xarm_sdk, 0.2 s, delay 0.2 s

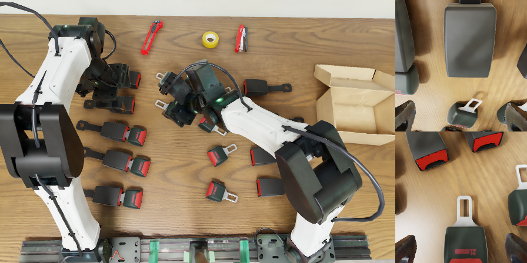R 393 73 76, 32 61 -72, 88 -47 0, 71. L 407 206 87, -4 -26 -96, 100 -10 -2, 76. Camera 60 28 788, 33 -4 -94, -2 -100 3
right.set_servo_cartesian([392.6, 72.8, 75.8, -179.8, -44.0, 61.9])
right.set_gripper_position(642)
left.set_servo_cartesian([406.8, 206.3, 86.7, -179.0, 15.4, 84.8])
left.set_gripper_position(682)

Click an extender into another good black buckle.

right.set_servo_cartesian([391.8, 61.5, 75.2, -179.7, -43.4, 60.8])
right.set_gripper_position(643)
left.set_servo_cartesian([411.9, 228.8, 83.8, -179.3, 9.8, 85.3])
left.set_gripper_position(684)
